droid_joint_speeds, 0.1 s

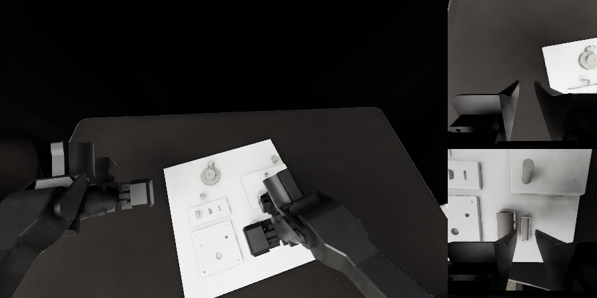R joints 26 117 90 -52 1 6, 390 -66 58, 19 7 -98, 34 -94 0, 31. L joints 9 108 88 -45 0 0, 447 322 120, 42 7 -91, 16 -99 0, 26. Camera 273 48 605, 55 5 -84, 3 -100 -3

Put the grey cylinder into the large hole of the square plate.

[0.00, 0.00, 0.00, 0.00, 0.00, 0.00, 0.64, 0.00, 0.00, 0.00, 0.00, 0.00, 0.00, 0.68]
